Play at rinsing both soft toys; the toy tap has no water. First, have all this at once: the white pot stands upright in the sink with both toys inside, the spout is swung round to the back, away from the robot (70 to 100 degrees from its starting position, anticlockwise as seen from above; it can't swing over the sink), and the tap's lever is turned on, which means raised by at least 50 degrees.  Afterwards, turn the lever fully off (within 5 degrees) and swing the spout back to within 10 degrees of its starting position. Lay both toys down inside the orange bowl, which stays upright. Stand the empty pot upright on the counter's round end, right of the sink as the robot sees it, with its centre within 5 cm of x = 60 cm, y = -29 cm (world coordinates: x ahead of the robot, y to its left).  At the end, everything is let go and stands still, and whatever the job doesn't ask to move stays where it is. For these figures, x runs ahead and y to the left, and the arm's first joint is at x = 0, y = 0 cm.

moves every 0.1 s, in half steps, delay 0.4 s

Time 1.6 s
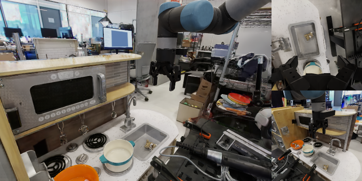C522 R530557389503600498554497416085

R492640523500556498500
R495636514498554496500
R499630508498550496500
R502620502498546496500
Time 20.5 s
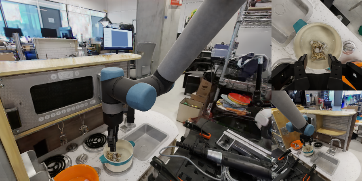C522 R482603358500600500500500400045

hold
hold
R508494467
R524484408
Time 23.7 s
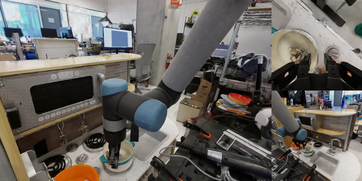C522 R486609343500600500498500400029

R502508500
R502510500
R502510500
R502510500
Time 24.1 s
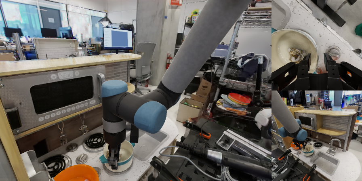C522 R485610343500600500498500400029

R502508500
R502506500
R502504500
hold
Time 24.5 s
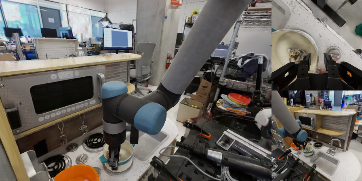C522 R485611343500600500498500400029

hold
R502502500500500498470
R500502500500500498470
R500502500500500500472
R500500498498500500486
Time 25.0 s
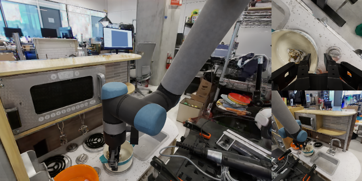C522 R486612343500600500498500400029

R500500498498500500495
R500500498500500500495
R500500498500500500495
hold
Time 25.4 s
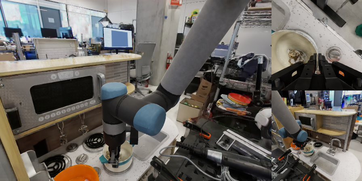C522 R486612343500600500498500400005

hold
hold
hold
R502488500
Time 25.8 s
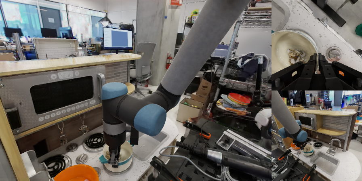C522 R485612343500600500498500400005

R502476500
R500466500
R498464500
R498472502
R498470502
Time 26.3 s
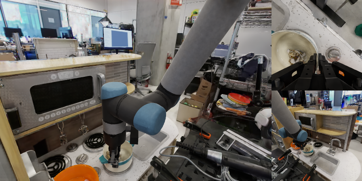C522 R486611342500600500498500400004

R498468502
R498460502
R498460502
R498470502
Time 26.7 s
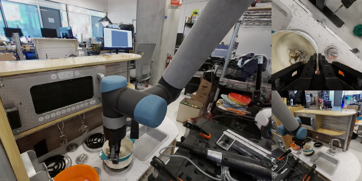C522 R486607342501600499498499400004

R498482502
R498492502
R498494502
R498494502
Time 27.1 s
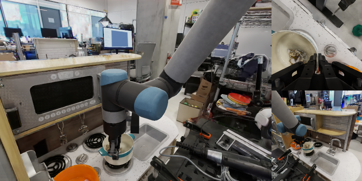C522 R486601342501600499498499400004

R498496502
hold
hold
hold
R512506529500504500496
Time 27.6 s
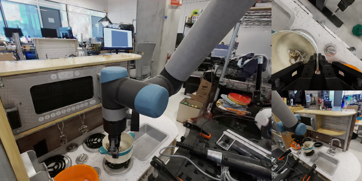C522 R486600342500600499498500400004

R549524601500512500496
R601548683500522500496
R648566728500528500496
R661566709500526500496
R628550643500520500496
R565526568500510500496
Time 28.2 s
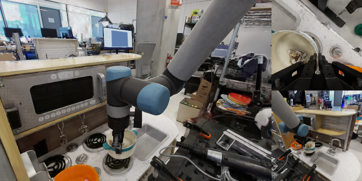C522 R491602353500600500493500400004

R517510517
R500504500
R500506500
R500506500
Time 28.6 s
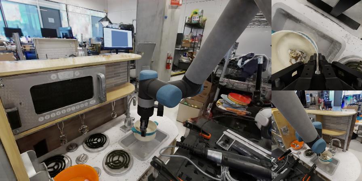C522 R515611385500600500479500402004

R500506500
hold
hold
hold
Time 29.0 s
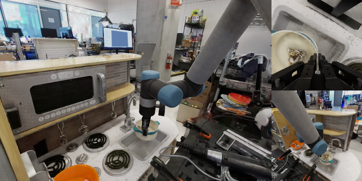C522 R516612386500600500478500402004

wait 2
R502512500
R502524502
R502532502
R502528502
R502528500
R502528500
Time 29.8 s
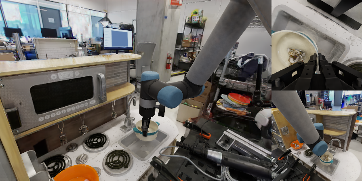C522 R516613386500600500478500402004

R502528500
R500524502
R500522502
R500522502
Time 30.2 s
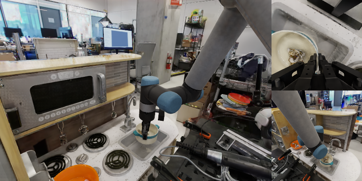C522 R516618386500600500478500402004

R502520500
R500518500
R500514500
R500510500
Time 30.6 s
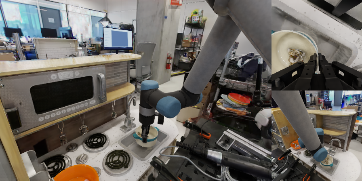C522 R516623387500600500478500402004

R500510500
R500510500
R500510500
R500508500
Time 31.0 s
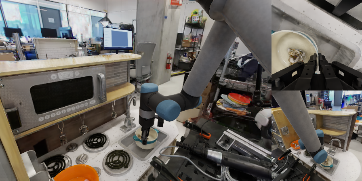C522 R517626387500600500478500402004

R500508500
R500508500
R500508500
R500508502
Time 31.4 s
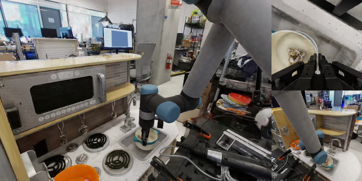C522 R517628387500600500478500402004

R500506500
R500506500
R500506500
R502506500
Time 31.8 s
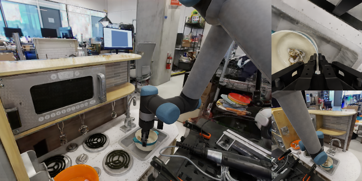C522 R517629387500600500478500402004

R502506500
R500506500
R500506498
R500506500
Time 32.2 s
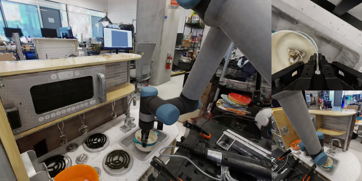C522 R517630387500600500478500402004

R502506500
R502506498
R500502498
hold
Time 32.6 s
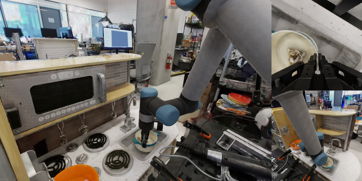C522 R516631387500600500478500402004

hold
hold
hold
R502500498500500500540
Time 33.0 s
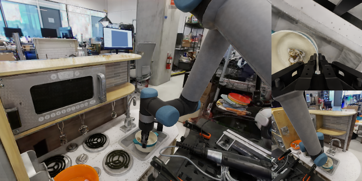C522 R517631387500600500478500402004

R502500498500500500540
R502500500500500500540
R500500502500500500530
R500500502500500500519
R500500500500500500507
hold
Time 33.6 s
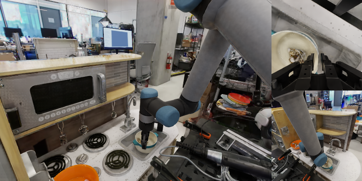C522 R517632386500600500478500402021

hold
hold
hold
hold
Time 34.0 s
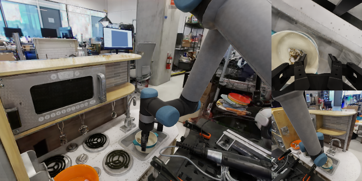C522 R517631386500600500478500402046

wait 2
R500488500
R500476500
R500464502
R498470502
R498468502
R500468500
R500460500
R500468500
R498480502
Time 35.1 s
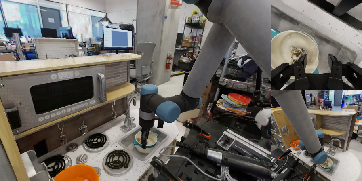C522 R517627387500600500478500402046

R500490502
R500494500
R500494500
R498496500
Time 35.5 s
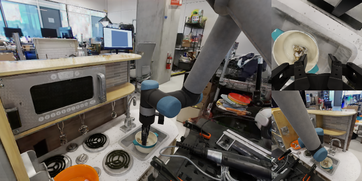C522 R517622386500600500478500402046

R498496502
R498496502
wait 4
R494498498500496500500
R481496489500486500500
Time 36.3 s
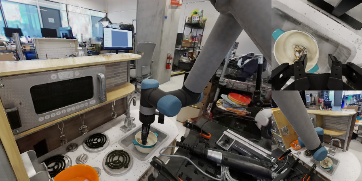C522 R517621387500600500478500402046

R460490477500472502500
R441484464498456502500
R422478451498442504500
R409474436498432504500
R398470423500424506500
R391468409500416506500
R389464399501410508500
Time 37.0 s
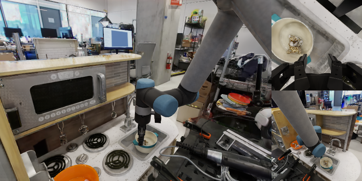C522 R509619382499600499497499400046

R390462387501406508500
R395460381501406508500
R403462376501408508500
R411462376501412508500
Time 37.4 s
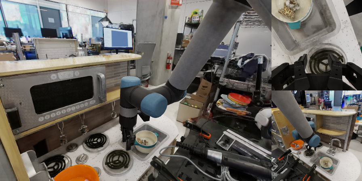C522 R491614368496600498544500410046

R421464379501418508500
R432466386501424508500
R445470398501434508500
R458474413500446506500
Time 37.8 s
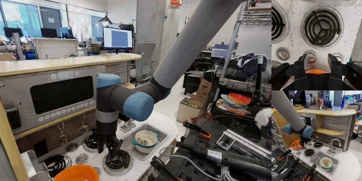C522 R473607347493600495586503449046

R469480432500460504500
R481488457500474502500
R491494481500488502500
R498498496
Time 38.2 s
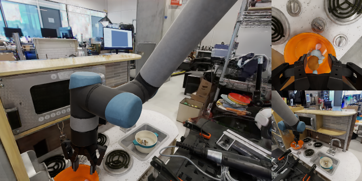C522 R460601325491599491600508496046

hold
hold
hold
R502512498502492500516
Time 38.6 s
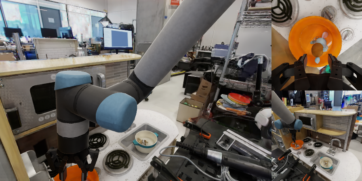C522 R458599320491599491599509507046

R502522498504486500516
R504532498504482500515
R504524498502490498500
R504524498502494498500
R504524498
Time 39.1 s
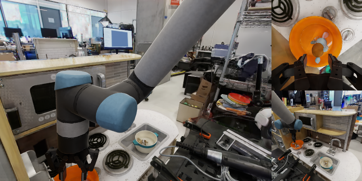C522 R458600320491599492599510511058

R504530496
R504528496500498498500
R504528496
R504526498500496498500
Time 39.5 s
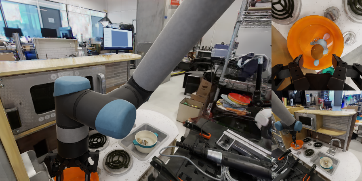C522 R458603320492599493598509516062

R502524498
R502520498
R502518498
R502518498
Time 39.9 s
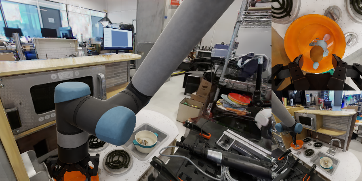C522 R458607319492599493598509518062

R502518496
R502518496
R502516498
R502514500
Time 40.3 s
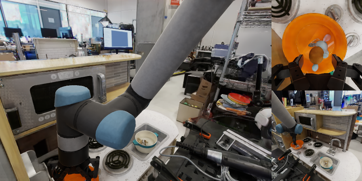C522 R458609319492599493598509518062

R502514500
R500512498
R500514498
R500512498
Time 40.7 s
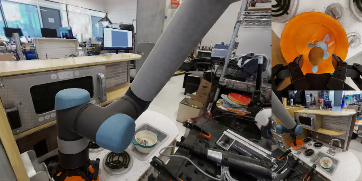C522 R458611319492599493598509519062

R502514500
R502514500
R502514500
R502514500
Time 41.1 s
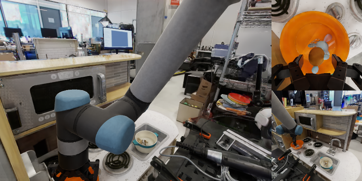C522 R458611319492599493598509519062

R502512500
R502514500
R500510500
R500510500
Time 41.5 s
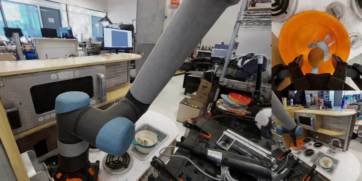C522 R458613319492599493598509519062

R502508500
R504508498
R502506498
hold
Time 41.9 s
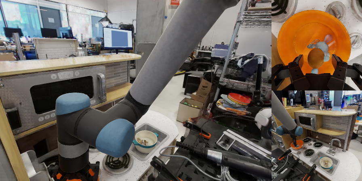C522 R458613319492599493598509519062

hold
hold
hold
R500500500500498500460
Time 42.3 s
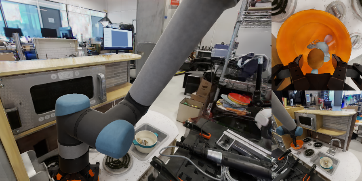C522 R458614319493599493598509519062

R500500500500498500460
R500500500500500500460
R500500500500500500460
R500500500500500500460
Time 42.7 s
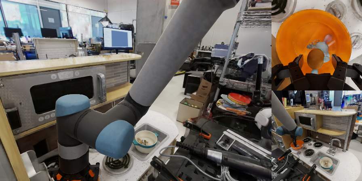C522 R458614319493599493598508519061

R500500500500500500461
R500500500500500500461
hold
hold
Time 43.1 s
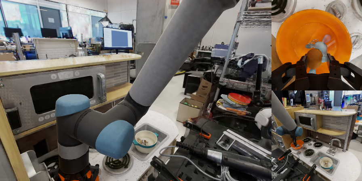C522 R458614319493599493598509519039

hold
hold
R502488502
R502476502
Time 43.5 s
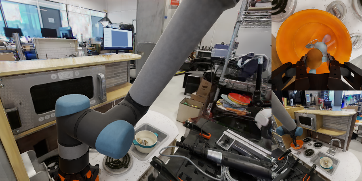C522 R458614319493599493598509519038

R502466502
R502462504
R502472504
R504472504502500502490
R506472506502500504490
R511462507504500506490
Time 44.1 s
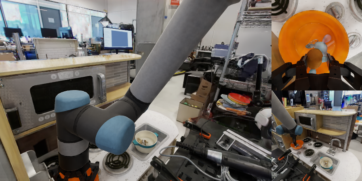C522 R458611319493599493598508519038

R511462507504500506490
R508460505504500504490
R509460507504500504490
R509462507504500506490
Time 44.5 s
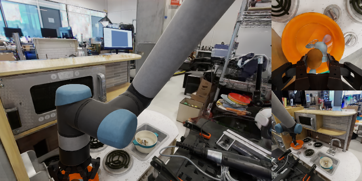C522 R460606319492599493598509519038

R513464507504500506490
R513464507504500506490
R513462509506500506490
R513462509507500508490
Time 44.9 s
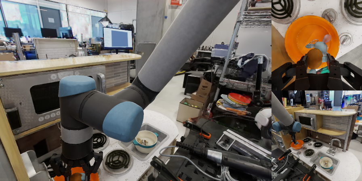C522 R461601320490599496598511519038

R509472507504500506490
R504484506
R500494502
R500494502
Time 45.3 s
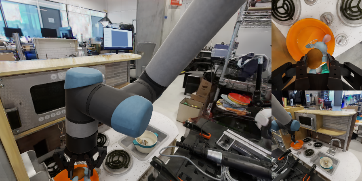C522 R464596321487599498597513520038

R500494502
R498494502
hold
hold
hold
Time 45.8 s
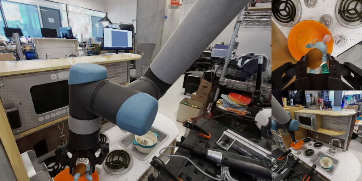C522 R465594321485599500597514520038

hold
R502502506500504500490
R506506524498514500490
R514512551498530498490
R524520581496546496490
R535528604494558494490
R547534621492570495490
R557540634492580495490
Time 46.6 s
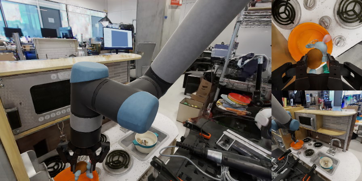C522 R465593324485599500598515515038

R570542643493588492490
R583546651493592492490
R593546650491596493490
R602548643492596495490
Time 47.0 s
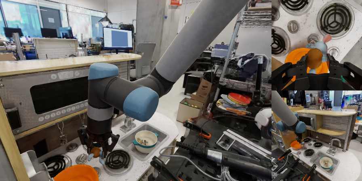C522 R472597342488599501597512478038

R608546635492596495490
R611546625494592494490
R608542613494588494490
R605540597496578494490
